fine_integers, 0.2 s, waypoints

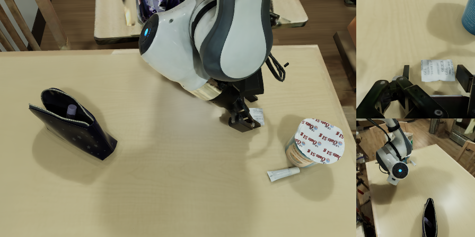R 458 66 10, 12 70 -70, 99 -17 0, 71. Camera 731 -159 550, -46 6 -89, 11 99 0
45838,6584,1006,-19232,-16187,-7992,7055

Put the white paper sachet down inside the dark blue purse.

45876,6602,617,-19249,-16204,-8018,7083
